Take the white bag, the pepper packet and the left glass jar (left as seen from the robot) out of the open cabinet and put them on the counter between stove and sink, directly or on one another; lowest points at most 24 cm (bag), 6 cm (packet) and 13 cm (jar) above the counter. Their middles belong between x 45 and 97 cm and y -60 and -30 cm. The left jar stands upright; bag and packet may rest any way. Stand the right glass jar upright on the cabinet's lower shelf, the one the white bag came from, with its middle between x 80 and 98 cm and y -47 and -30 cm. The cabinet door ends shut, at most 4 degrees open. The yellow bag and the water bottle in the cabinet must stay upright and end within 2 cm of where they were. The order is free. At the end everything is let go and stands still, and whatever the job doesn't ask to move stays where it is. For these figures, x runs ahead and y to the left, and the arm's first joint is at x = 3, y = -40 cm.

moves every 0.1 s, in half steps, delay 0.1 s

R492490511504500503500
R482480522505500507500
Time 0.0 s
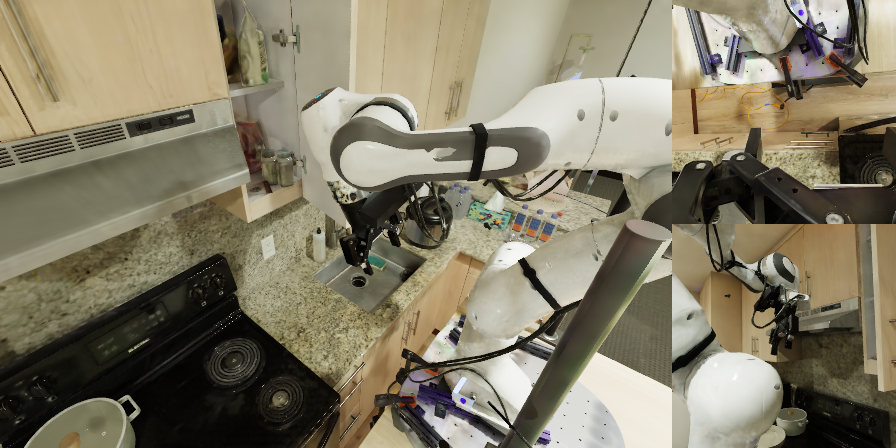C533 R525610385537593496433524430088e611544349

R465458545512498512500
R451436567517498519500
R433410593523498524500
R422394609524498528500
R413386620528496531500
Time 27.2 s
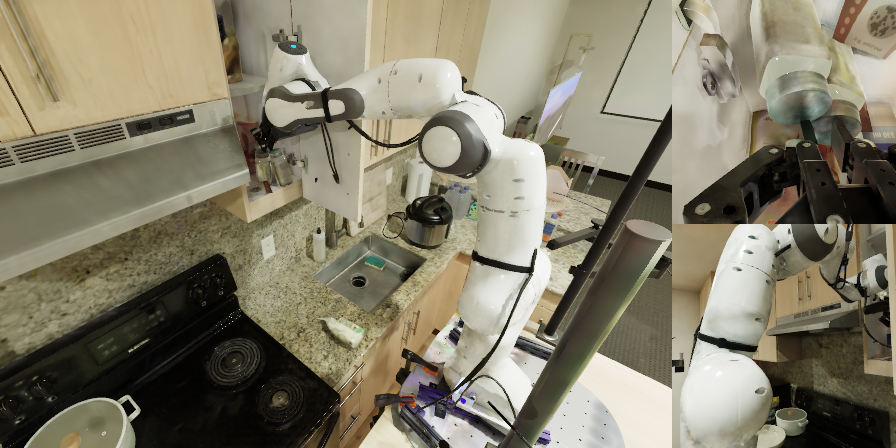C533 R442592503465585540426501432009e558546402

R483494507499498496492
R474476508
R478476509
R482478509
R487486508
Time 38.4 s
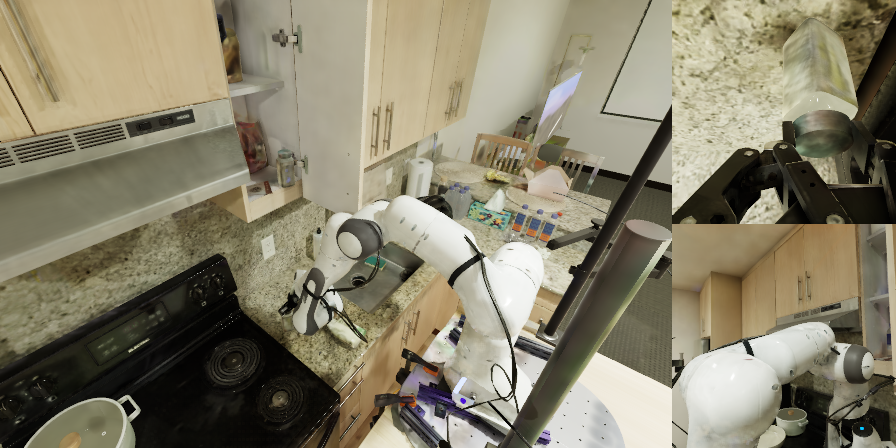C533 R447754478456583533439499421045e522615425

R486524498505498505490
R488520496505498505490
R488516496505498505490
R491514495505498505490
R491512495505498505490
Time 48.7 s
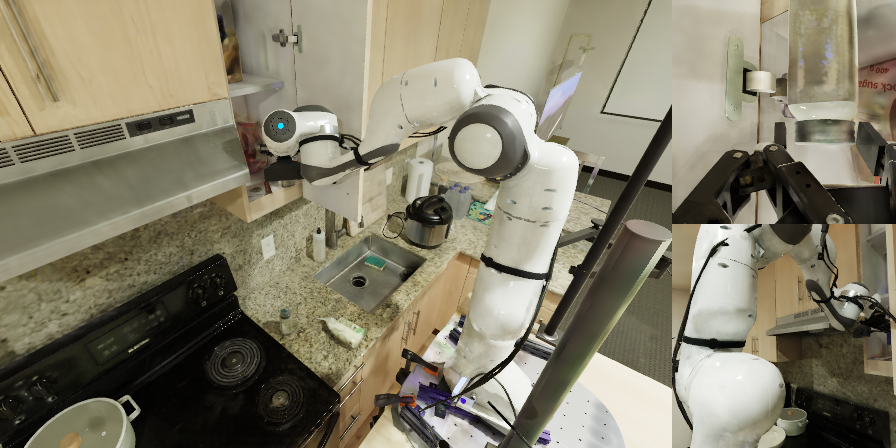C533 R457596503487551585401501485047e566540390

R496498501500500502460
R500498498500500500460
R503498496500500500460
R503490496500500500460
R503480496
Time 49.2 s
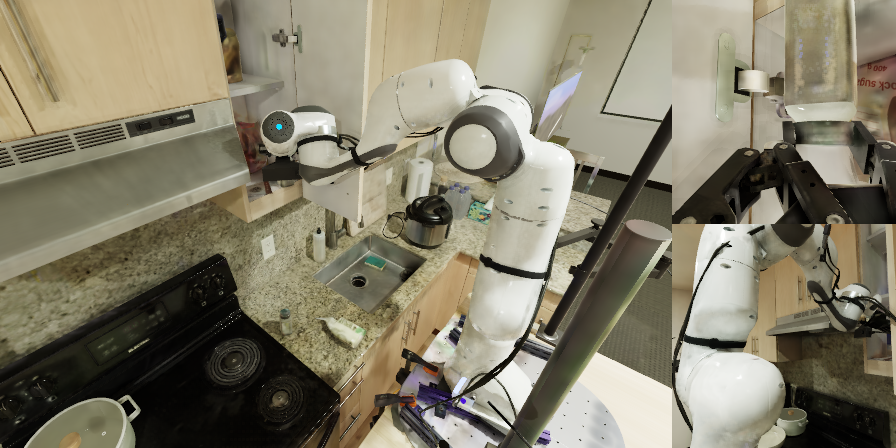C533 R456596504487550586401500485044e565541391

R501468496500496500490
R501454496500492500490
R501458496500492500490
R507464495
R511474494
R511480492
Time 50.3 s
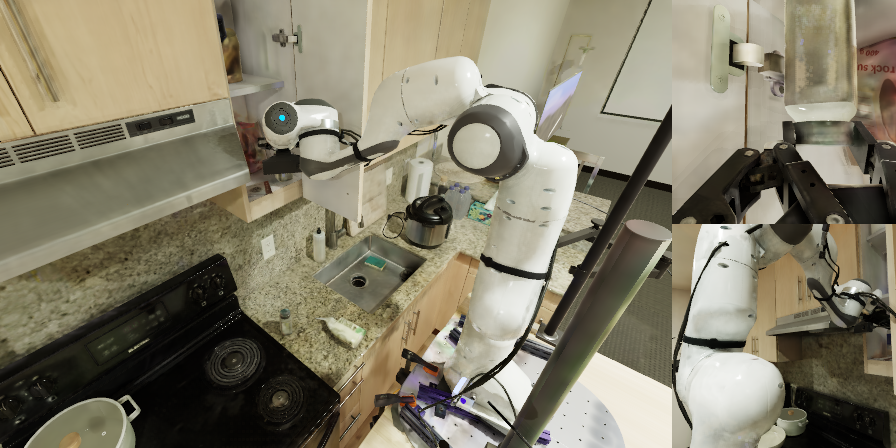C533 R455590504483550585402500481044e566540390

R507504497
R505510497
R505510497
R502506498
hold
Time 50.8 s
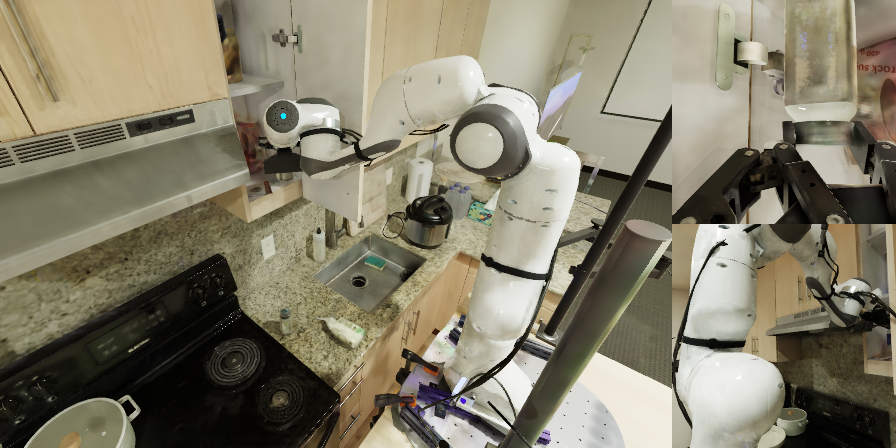C533 R456591503483550585402500481044e567540390

hold
hold
hold
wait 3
R498484490498496500490
R495468479496492499490
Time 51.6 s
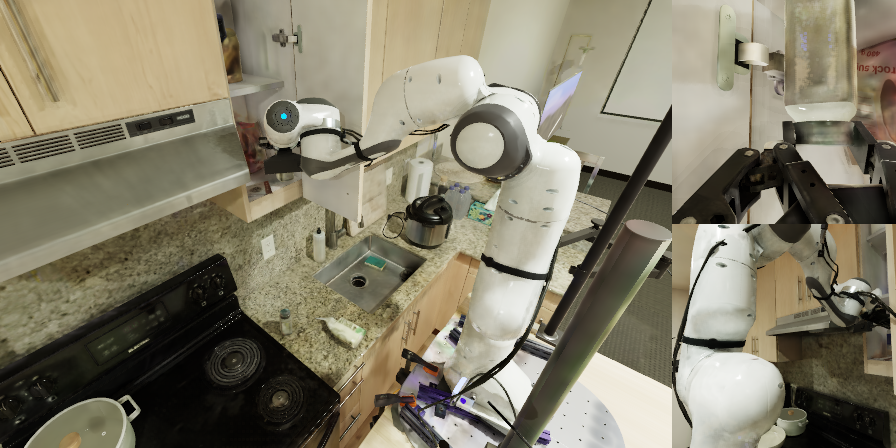C533 R456590503483550585402500481044e568539389

R488436460494484497490
R483408443494476497490
R480370436495470495490
R480344436496466497490
R481322453500468498490
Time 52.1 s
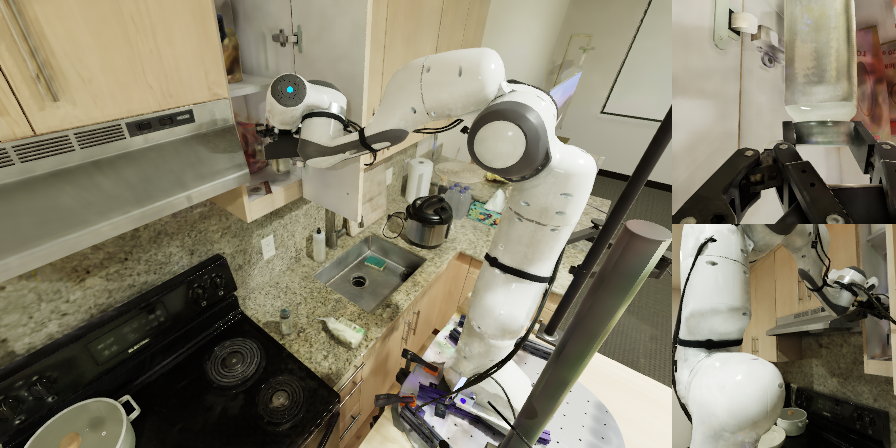C533 R454574495473555579405499469044e573538385

R481314467502470498490
R481314479504472499490
R480318487505476497490
R477320490505476497490
R475320494505476497490
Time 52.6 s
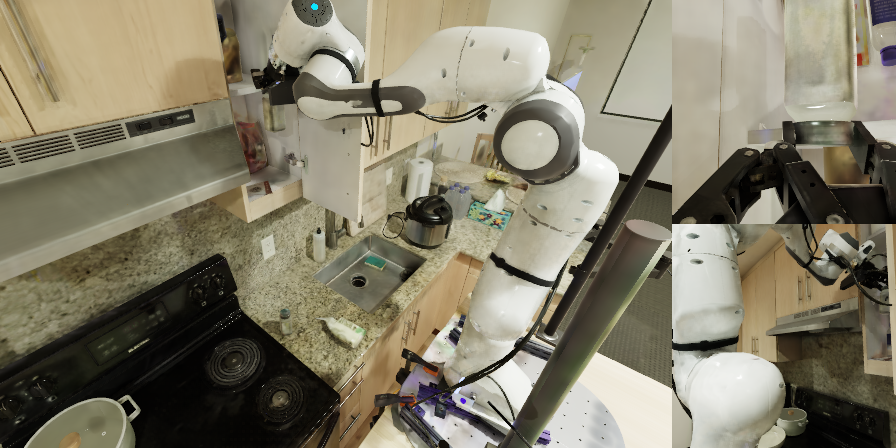C533 R454538488459552575412498452044e578537382

R458340512505476497490
R441360529504478499490
R412408559503480496490
R390448582503482496490
R383480591505484497490
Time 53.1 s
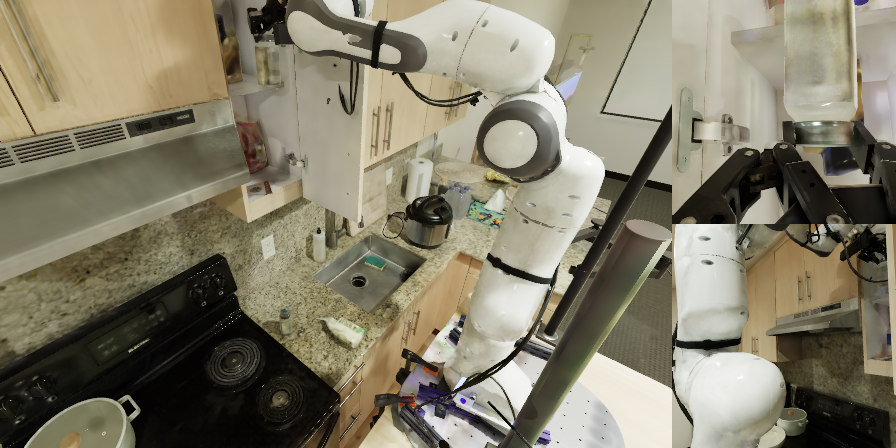C533 R451512490448551568420498441044e571539387

R387494592505488497490
R405500580504490499490
R423498567504492499490
R440502549504494501490
R452508537504494501490
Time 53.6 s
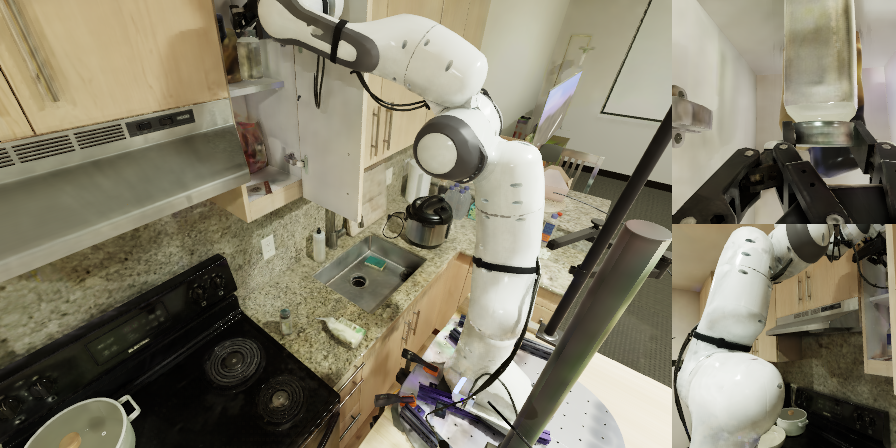C533 R437512502445551566423499436044e554547399

R464514525
R471520518
R476518512
R478518511
R478518509
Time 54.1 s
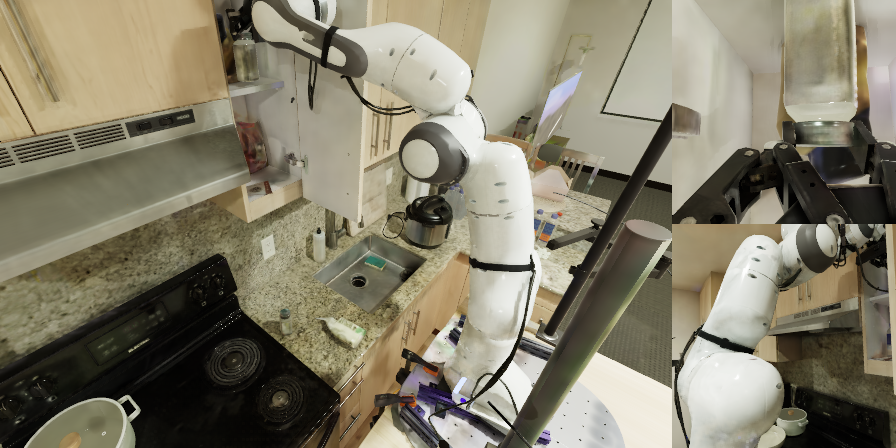C533 R435514504444551566424500435044e550550403

R480520509
R480520509
R483518507
R485514506
R487512506
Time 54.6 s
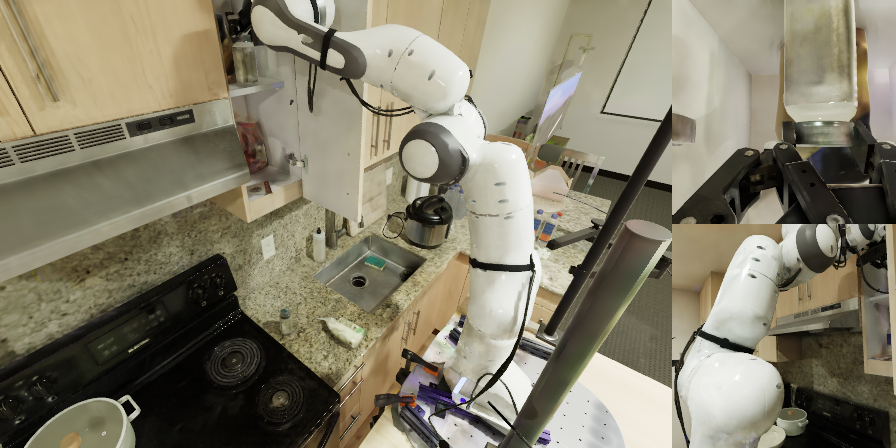C533 R434516505444550566424500435044e550550403

R487512504
R487510504
R489510504
R491506503
R493504503
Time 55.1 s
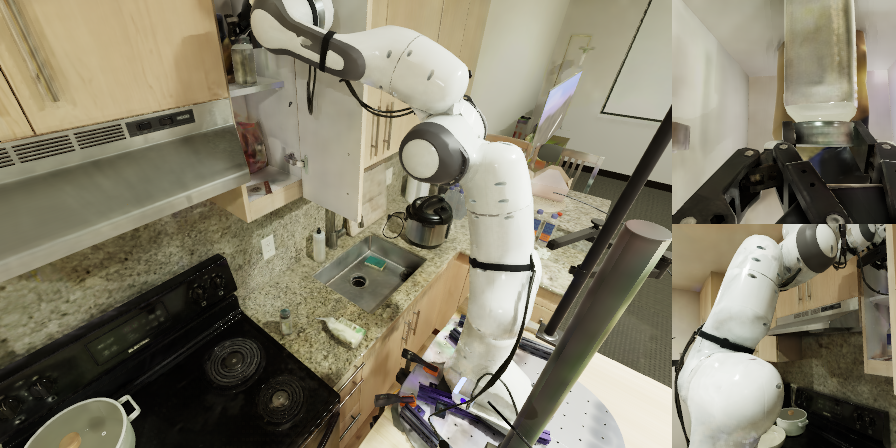C533 R433517505443550565424500435044e550550403

R496500501
hold
hold
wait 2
R500498502500500500528
R500498502500500500528
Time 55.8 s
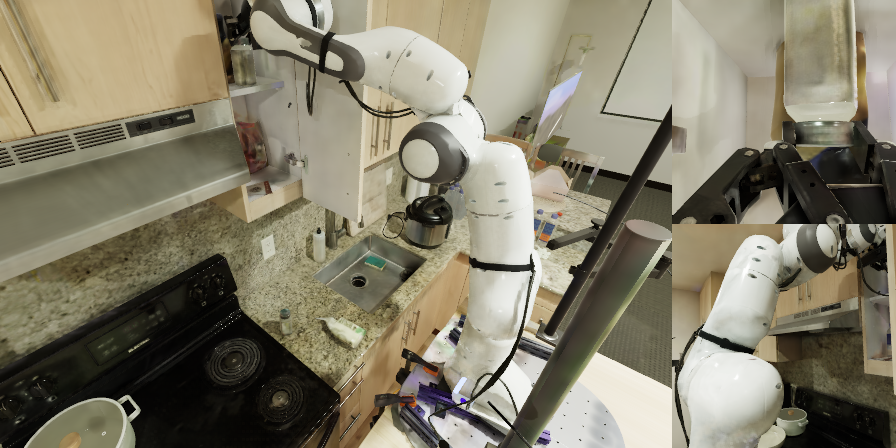C533 R432517505443550565425500434044e550550403

R500498500500500500528
R500500500498500500520
R510506487498502498511
R520510477
R544510450
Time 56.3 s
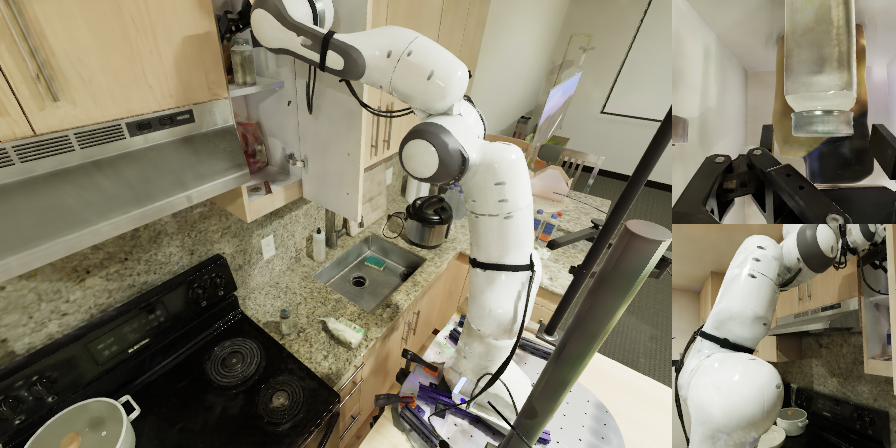C533 R433515505442549566425500434072e552549401

R568510426497500495500
R582536403494492485500
R586564388492486476500
R574602388491474464500
R559632394488466458500
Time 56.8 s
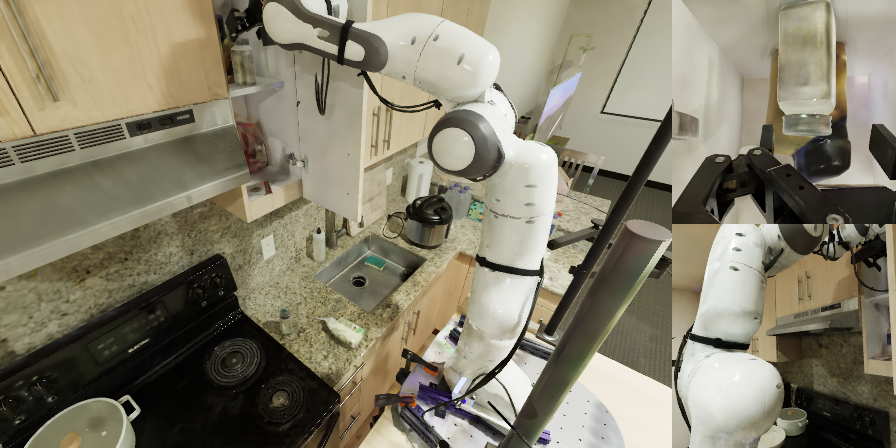C533 R440517493441553561430504429072e562542394

R550652402487460451500
R542658409485458451500
R538658415489456452500
R533656420491454454500
R527658427497452457500
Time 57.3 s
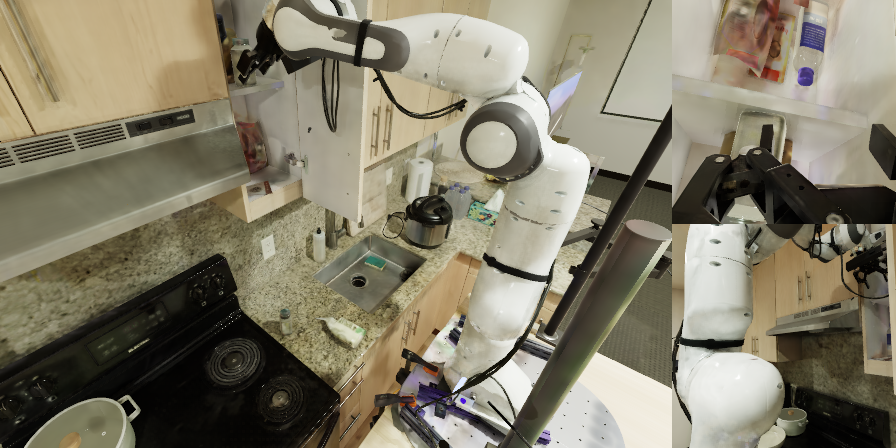C533 R443541480444571542455517412072e570539388

R524660435498450459500
R521662445502448464500
R520662450503446466500
R517660456505446468500
R512658463507446471500
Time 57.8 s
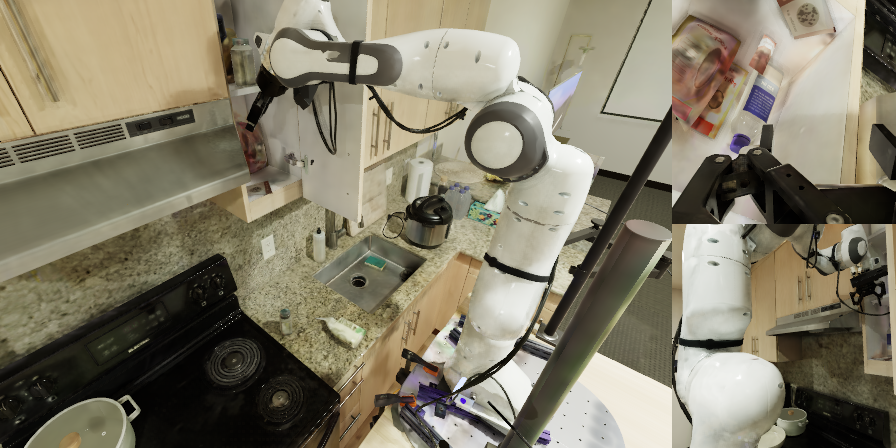C533 R443569472450583526492525404072e570539387

R503652470508448475500
R497646477507452479500
R491632491504460484500
R490618500502468490500
R486606514497474495508
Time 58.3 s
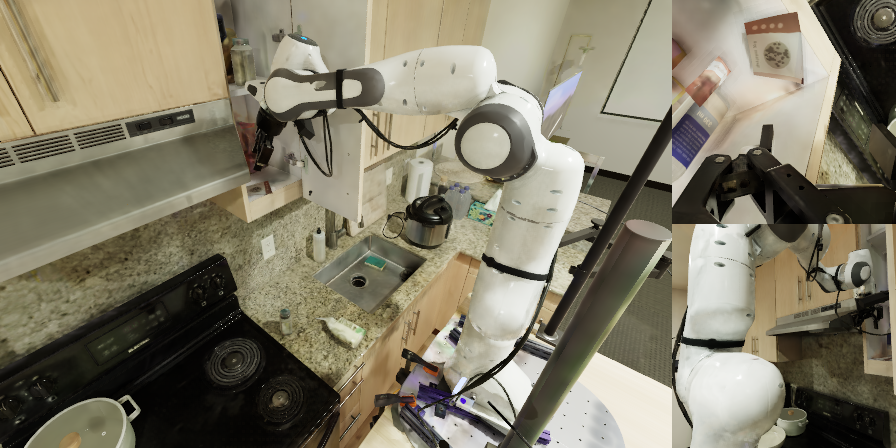C533 R440592469455588516522528407072e567540389

R484598524494480499508
R483592534492484501512
R480588539491486503505
R480572535493490503506
R479556531493492503500
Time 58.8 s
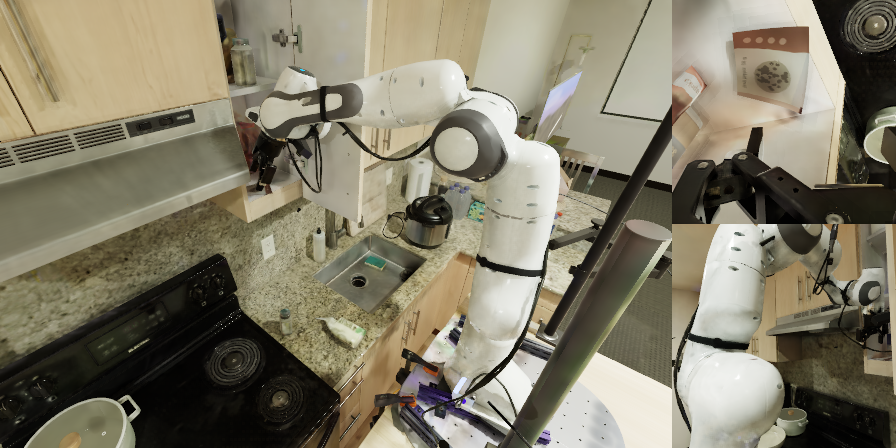C533 R436611475452588505535525410086e559543395

R487532518496496501500
R493514507
R498504500
R501500494
R503502492
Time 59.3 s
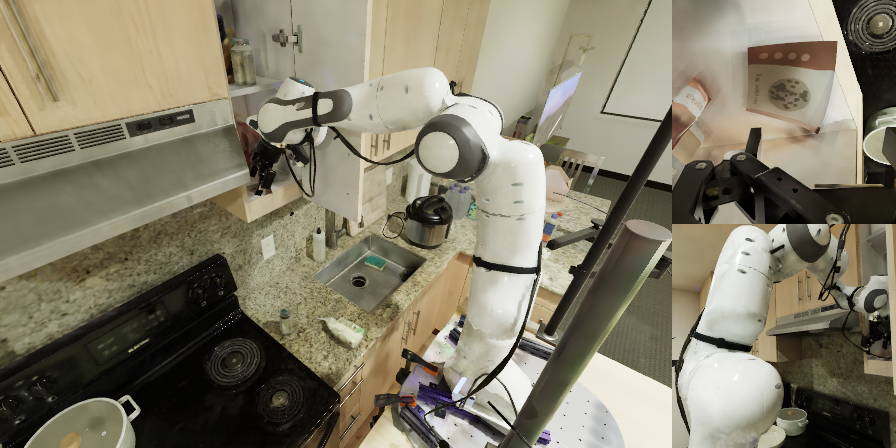C533 R434614478451587503537524410087e556546399

R505504493
R505504493
R505506493
R505506493
R505504493
R505504495
R505502495
R505502497
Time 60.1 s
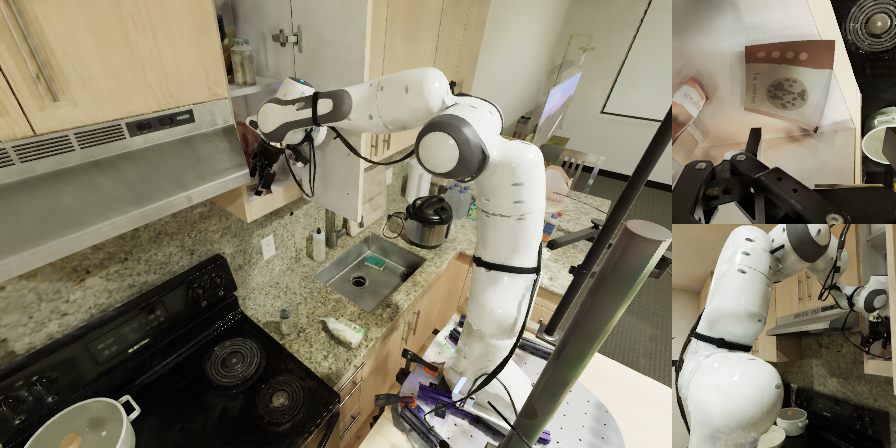C533 R434615478452587503537523410087e556546399

R503500496
hold
R502498498
R502498498
R502498498
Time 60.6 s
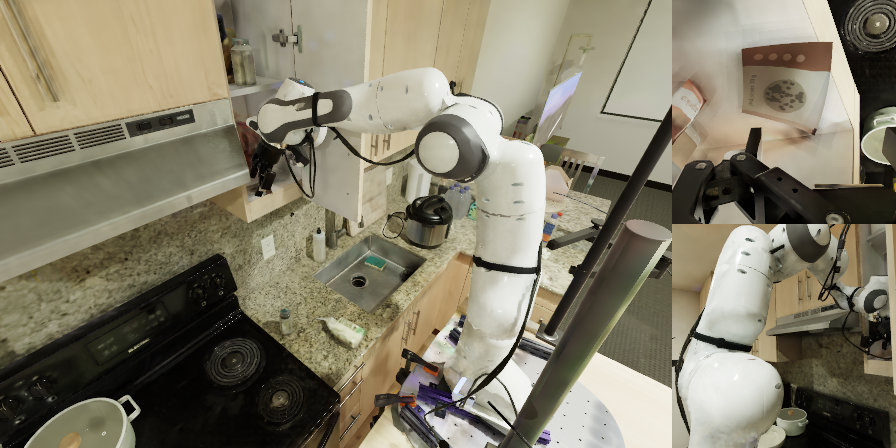C533 R434615477452588503537523410087e556546399

R502498498
R502498498
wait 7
R502504510503500494500
R505508521505500491500
R507514531506500485500
R505518543509500481500
R500518551509500479500
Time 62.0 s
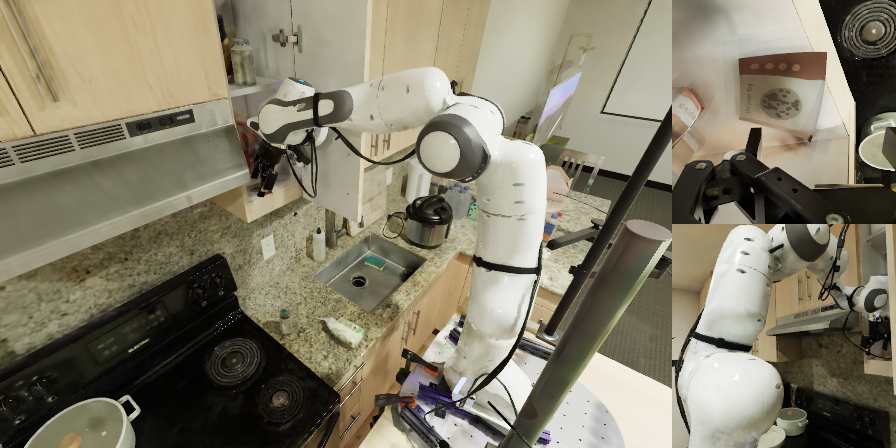C533 R437616478456590503538522410087e556546399

R495520556512500478500
R491526555511500479500
R487530555511500481500
R485534544508500485500
R484536536506500489500
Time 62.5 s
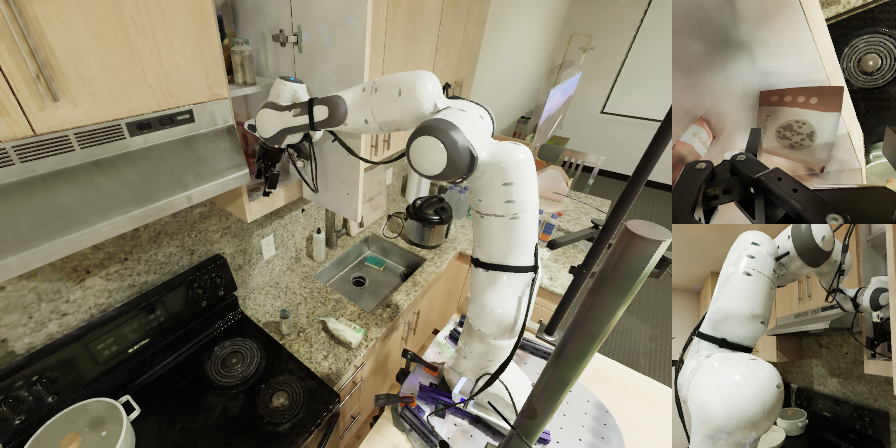C533 R438620484465594507540522411087e552548401

R486532528505500493500
R486528524505500495500
R488522524507500495500
R486520524507500497500
R486518524507500497500
